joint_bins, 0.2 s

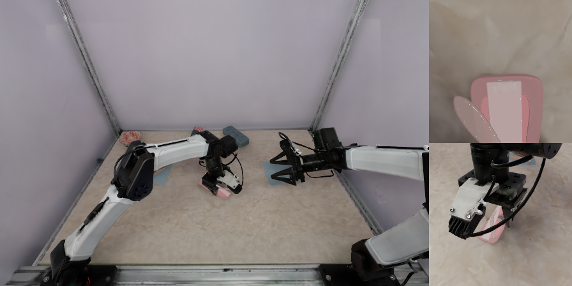R joints 9 83 45 -14 -61 -48, 289 -206 167, 16 91 -39, 98 -18 -1, 68. L joints -51 146 130 -68 5 77, 315 -11 31, -1 -14 -99, -79 61 -8, 60. Camera -169 -4 667, 77 1 -64, 0 -100 -2

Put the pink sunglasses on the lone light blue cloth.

128 128 128 128 128 128 183 128 129 128 127 128 128 164
